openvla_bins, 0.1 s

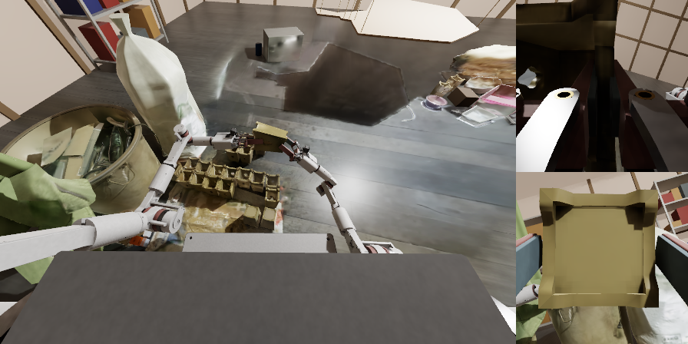R 99 -133 710, -80 -55 -24, 20 -62 76, 77. L 6 -130 688, 99 2 -16, -13 63 -76, 7. Base. Camera 1046, 0 -56 -83

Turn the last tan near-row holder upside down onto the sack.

128 128 128 128 128 128 118 128 128 128 129 128 128 0 128 128 128
